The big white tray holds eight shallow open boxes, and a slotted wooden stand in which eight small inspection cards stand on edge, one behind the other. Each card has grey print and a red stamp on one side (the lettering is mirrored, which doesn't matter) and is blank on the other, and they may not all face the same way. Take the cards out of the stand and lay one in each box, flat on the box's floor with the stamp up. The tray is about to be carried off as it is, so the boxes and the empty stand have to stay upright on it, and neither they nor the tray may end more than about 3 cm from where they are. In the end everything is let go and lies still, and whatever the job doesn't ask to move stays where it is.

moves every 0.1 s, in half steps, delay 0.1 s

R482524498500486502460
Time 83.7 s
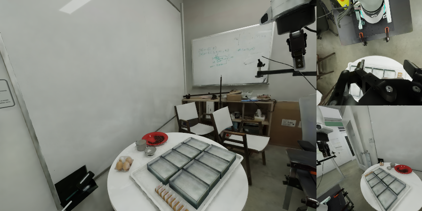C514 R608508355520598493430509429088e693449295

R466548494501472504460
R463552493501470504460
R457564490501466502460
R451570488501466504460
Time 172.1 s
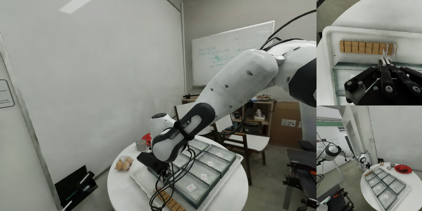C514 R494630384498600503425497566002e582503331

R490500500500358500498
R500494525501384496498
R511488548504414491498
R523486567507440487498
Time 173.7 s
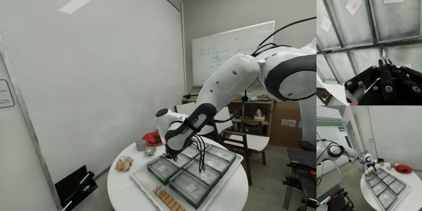C514 R515629421518595524415528455002e586505346

R532508584510468486498
R528510581510468486498
R526512582509466488498
R525514586511464488498
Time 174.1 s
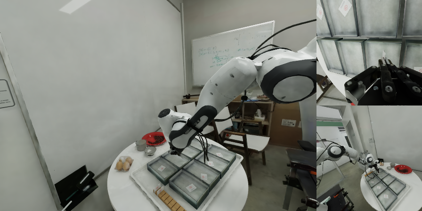C514 R523629433523592531426538444002e587506349

R521514583511466490498
R523518586511466490498
R522520588511464488498
R521520585509466490498
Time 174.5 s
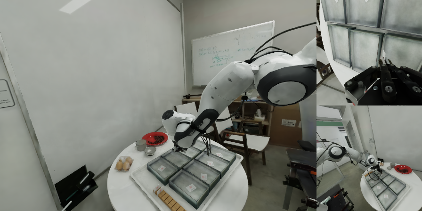C514 R529630445525588540439546436002e588509352

R521524585509464490498
R520528587509464490498
R519530585511464490498
R515540577511460486498
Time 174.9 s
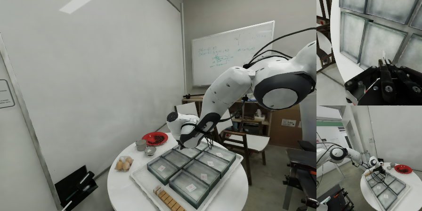C514 R536632458526584548454554429002e589513356

R510550572514456485498
R497552549511466490498
R487552528505478497498
R480542514502486500498
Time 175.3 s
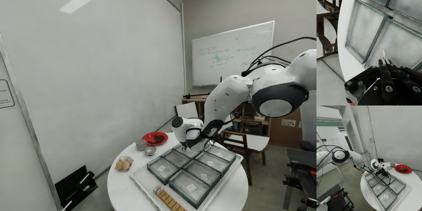C514 R541637466524579556471561426002e590519359

R475530510501490504498
R477518511501492504498
R481514512501494506498
R483510512501494506514
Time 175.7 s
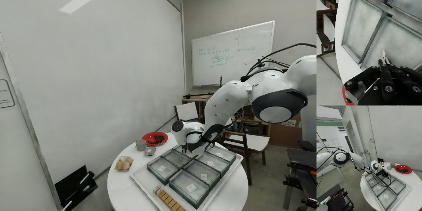C514 R540641467524579557474562426002e590523359

R485510511501494506512
R485510511501494504510
R486510509501494504500
R488510507
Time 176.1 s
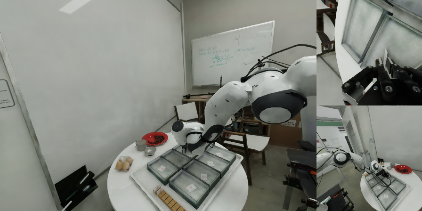C514 R539641467523579557474562426014e591524359

R490508506
R495504503
hold
hold
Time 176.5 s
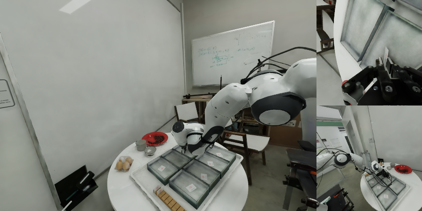C514 R538642468521579558475562426014e591526360

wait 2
R496490483
R491480467
R478466444490490500507
R469452423482478498507
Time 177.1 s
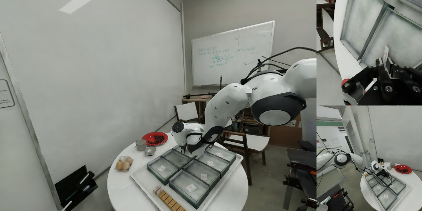C514 R536642468519579559476562425015e591525360

R480454427482480496505
R482458418481480495500
R480466409481478495500
R475472397479476495500
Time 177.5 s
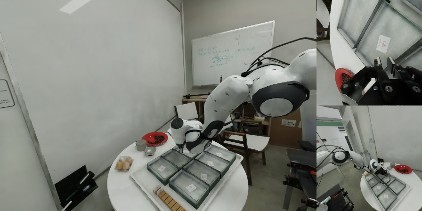C514 R529637461513582556485557419021e590518358

R472476391477474494500
R471478388477474494500
R471478388479474495500
R471482390479474495500
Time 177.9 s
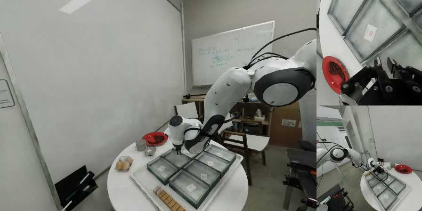C514 R522635448507587549498549413021e590511356

R470484392477472494500
R472486395477472494500
R471488397477472494500
R473490399477472493500
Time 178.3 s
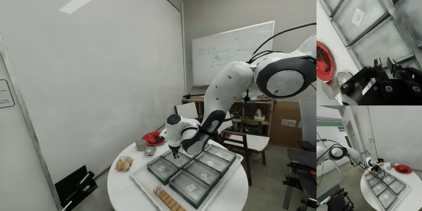C514 R513634435501591541512541410021e590506355

R473492397479474493500
R475494397480474491500
R475496396478472489500
R475496396478472489500
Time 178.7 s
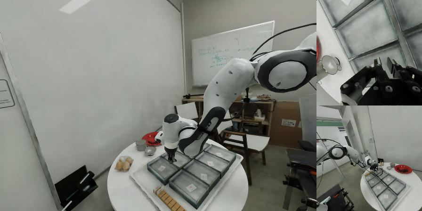C514 R505634423495594533525533409021e590504356

R473496397478472489500
R468498400480472489500
R468502402480474489500
R464508401480472491500
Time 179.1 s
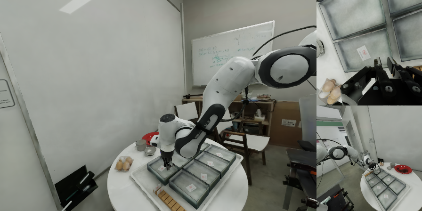C514 R498633409493597523540524412021e591504356

R463516403478472491500
R464524409480474491500
R474526426481482491500
R478532435481482491500
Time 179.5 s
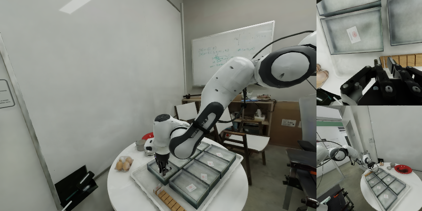C514 R492633398492599515553517417021e591505356

R483536441481480491500
R484536445481480493500
R486534447481482493500
R491530453483488494500
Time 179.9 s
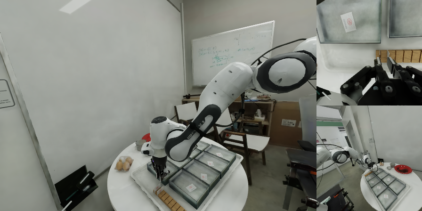C514 R489636393492599509561511422021e590510357

R496530458487492493500
R499530463489496493500
R501530463491498494500
R501532463491498494500
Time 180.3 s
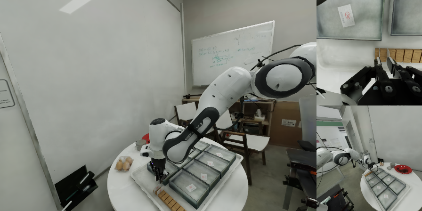C514 R488639392493600505564509424021e590514358

R502532464493500494500
R502526464493500494500
R502518464493500494500
R501514463493500494500
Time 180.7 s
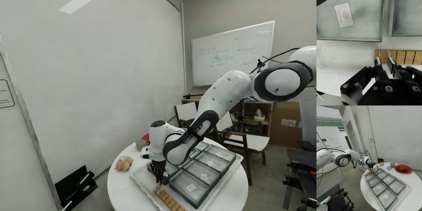C514 R488642392493600505564509424021e590517358

R501510463493498494500
R501510461493498494500
R503510462493498494500
R502510467495500495500
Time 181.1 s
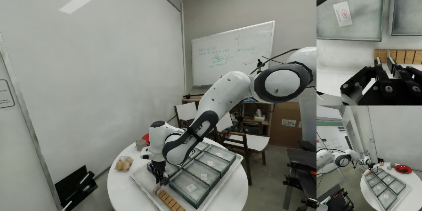C514 R488642391493600504564507424021e590518358

R501506478
R500504490
hold
R503500507
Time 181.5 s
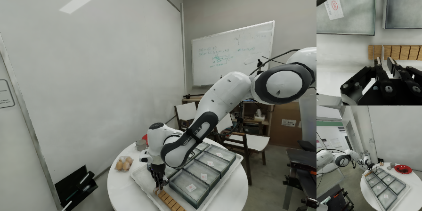C514 R488643387495600501565504424021e589518356

R504500509
R503500507
hold
hold
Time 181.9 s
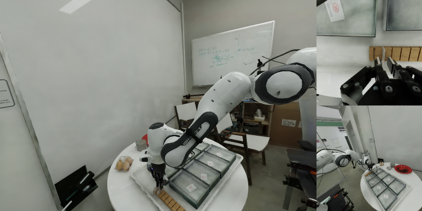C514 R488643388495600502564505424021e589518356

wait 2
R507510497
R513520497499500498500
R511528498
R504534501498502500500
R500530502
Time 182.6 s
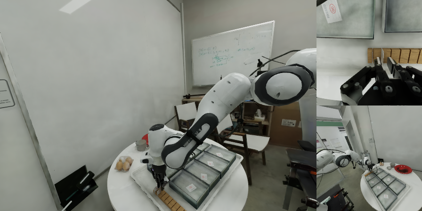C514 R489646387496600502564504424021e589519356

R495524503
R496516501
R496510501
R496504501
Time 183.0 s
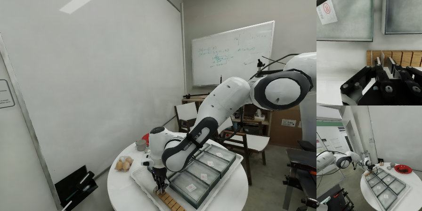C514 R490649388496600501564503423021e589523356

R496502501
R502502499
R509504498499500498500
R509504498499500498479
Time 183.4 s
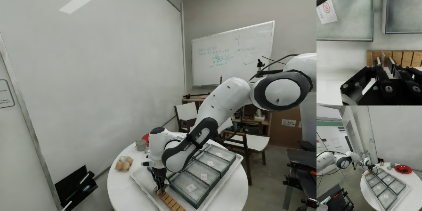C514 R489649388496600501564503423021e589523356

R509504498499500498479
R505502497499500498483
R505500497500500500492
hold
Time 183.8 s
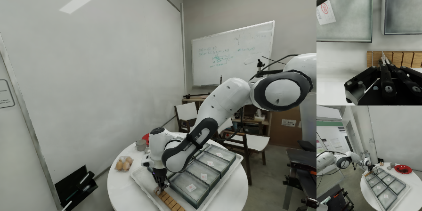C514 R490650387497600501564503423002e589523356

hold
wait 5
R505486497
R507472497500500500498
R506450499
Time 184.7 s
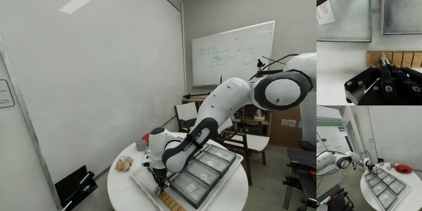C514 R490650387497600501564502423002e589522356

R503430503
R498410508
R496398509
R501408506
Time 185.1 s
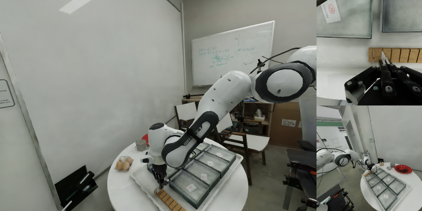C514 R489642387496600502565503424002e589516356

R506424501498504500498
R511452496
R512472495
R510484494
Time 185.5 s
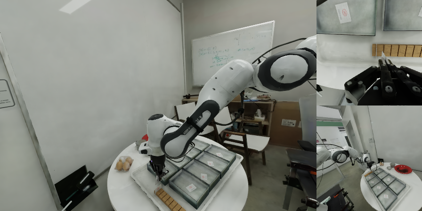C514 R489632388495600503565505424002e590508356

R507488496
R503488497
R500486498
R500486498
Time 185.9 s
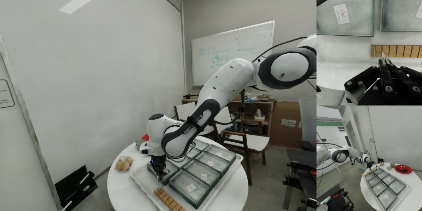C514 R490632388496600502565504424002e590507357

R500490498
R502494499
hold
hold
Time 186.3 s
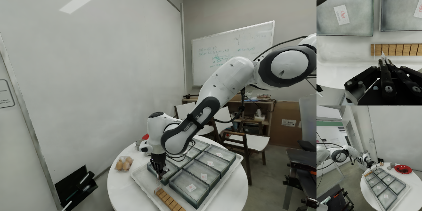C514 R490630388496600501564503423002e591506357

hold
hold
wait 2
R498502501500546502498
R498502501498592501498
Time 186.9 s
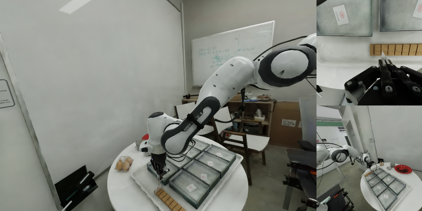C514 R490631387496600501562503421002e591506357

R500502502496628501498
R497500503498642501498
R495498505500650502498
R493496504500652502498
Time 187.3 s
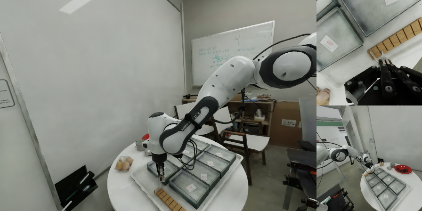C514 R491631387497600498503498400002e590506355

R490496506501654502498
R492496508501654502498
R491498510501654502498
R491498510501654502498
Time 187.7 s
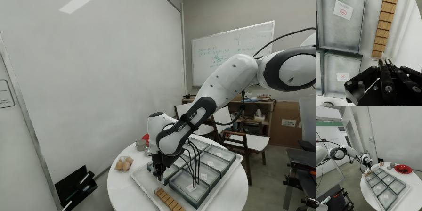C514 R491631386497600498429497429002e587505349

R491498510501654502498
R492500508501654502498
R503500531505618514498
R514500555511582521498
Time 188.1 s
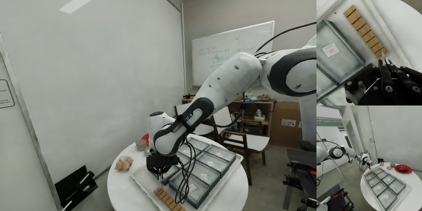C514 R490630387496600498400496501002e586505345

R529500579517552525498
R542496590517538523498
R545490587515530522498
R546488585513526522498
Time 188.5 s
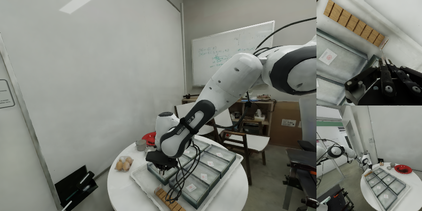C514 R493631398486599507406485531002e586502344

R546486585513524522498
R542488582513522522498
R542490582513522522498
R541492580513522522498
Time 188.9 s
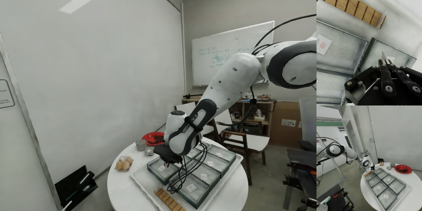C514 R500631412478596516413473542002e588500348

R537494577513522522498
R535498578513520522498
R533500580513520524498
R531502579513520524498
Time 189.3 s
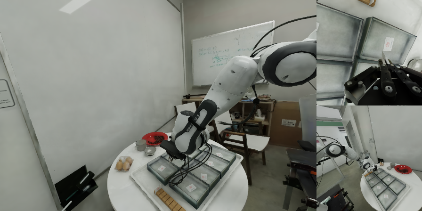C514 R507631424472593525422463550002e590500353

R529512585515520522498
R526522588515520522498
R522528588517518523498
R509542582519522525498
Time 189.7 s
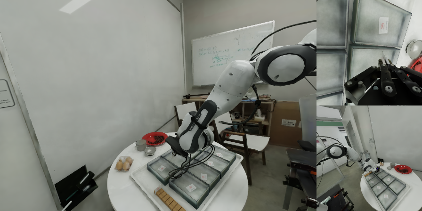C514 R513631436466588533433453558002e593502359

R498554580522526528498
R486556558517520523498
R479554536513512515498
R476542523510506511498
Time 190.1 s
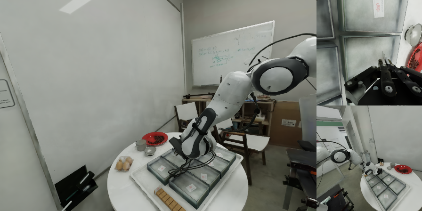C514 R517637444463583542445444562002e594510364

R476526521510502509498
R479514520508502508498
R481510518509500506498
R484508517507500506514
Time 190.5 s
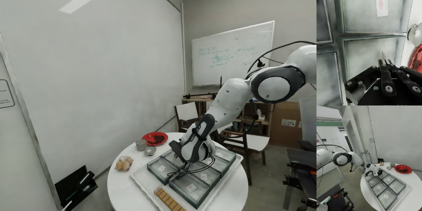C514 R516641445462582543447442562002e594516364

R486506515507500506512
R487506513507500506510
R489506514507500506500
R489506514507500504500
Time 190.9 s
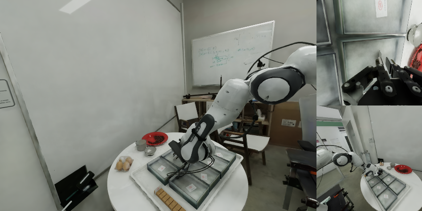C514 R515641445461581544447442562014e594517364

R491506512507500504500
R493506511
R496502507
hold
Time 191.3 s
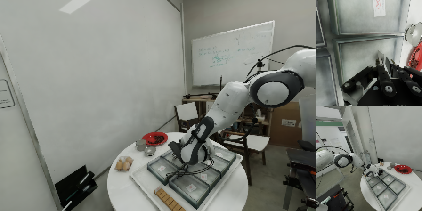C514 R514642447460579546449439560014e594520365

hold
R500496500
R511486486
R523478473
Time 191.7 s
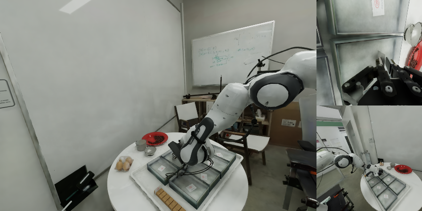C514 R514642448459578547449438560014e594521365

R518464449490500491507
R513450429481500485507
R495444410476498480505
R483446397474498478500
